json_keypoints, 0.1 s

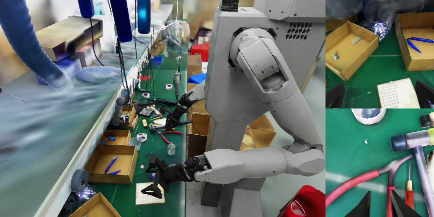R 336 -40 62, 51 20 -84, 24 -97 -8, 25. L 360 427 174, 87 1 -50, 1 -100 0, 89. Camera 228 883 840, 12 -82 -56, -99 -15 0
{"right": {"points": [274.4, -63.7, 162.6, 330.3, -17.7, 64.3, 341.2, -61.5, 60.5]}, "left": {"points": [256.6, 426.4, 233.7, 360.9, 372.9, 173.5, 359.9, 482.0, 173.6]}}

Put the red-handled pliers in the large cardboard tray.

{"right": {"points": [264.8, -67.7, 159.9, 319.5, -22.4, 60.5, 329.9, -66.7, 56.5]}, "left": {"points": [256.5, 426.4, 233.7, 360.8, 372.5, 173.4, 359.8, 482.3, 173.5]}}
